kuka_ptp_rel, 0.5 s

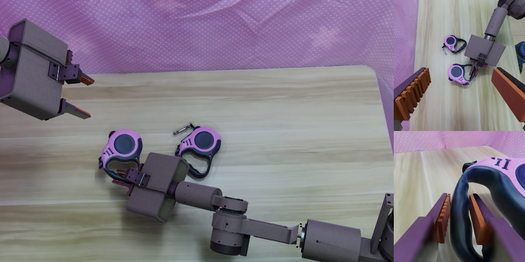R joints -24 99 -65 -140 -21 -160, 414 175 77, 33 83 -46, 93 -35 4, 18. L joints 151 -107 -33 -121 -118 -89, 476 202 348, 0 -56 -83, -100 1 0, 61. Camera 86 4 1069, 41 0 -91, 0 -100 0

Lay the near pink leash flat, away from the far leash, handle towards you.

R: PTP_REL {A1 0.52, A2 5.18, A3 3.59, A4 4.03, A5 -4.54, A6 -2.07}
R: GRIP(0.0)
L: GRIP(61.6)
